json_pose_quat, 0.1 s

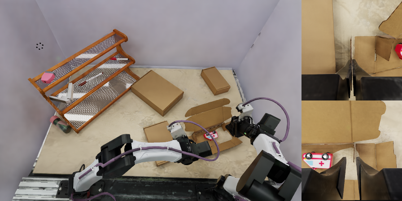R 300 -392 81, 76 31 -57, 36 -93 -4, 21. L 207 -165 35, 68 -4 -74, 35 -86 37, 1. Camera -89 -3 856, 56 1 -83, 3 -100 0
{"right": {"position": [0.300, -0.392, 0.081], "rotation": [0.100, -0.874, -0.152, -0.450], "gripper": 0.021}, "left": {"position": [0.207, -0.165, 0.035], "rotation": [0.115, 0.901, 0.237, 0.345], "gripper": 0.001}}

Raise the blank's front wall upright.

{"right": {"position": [0.262, -0.398, 0.098], "rotation": [0.106, -0.862, -0.173, -0.464], "gripper": 0.022}, "left": {"gripper": 0.000}}
